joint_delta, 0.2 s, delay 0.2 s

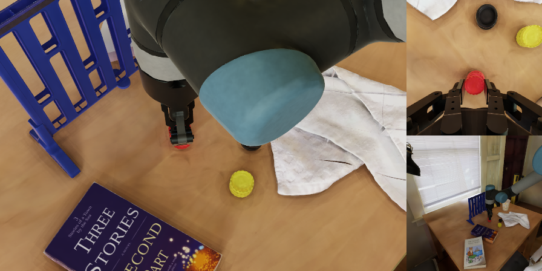R joints -186 -56 98 -133 -90 116, 639 73 44, 0 0 -100, -85 52 0, 29. Camera 414 219 536, 35 -29 -89, -63 -77 1

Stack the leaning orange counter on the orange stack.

R500504502498500499471
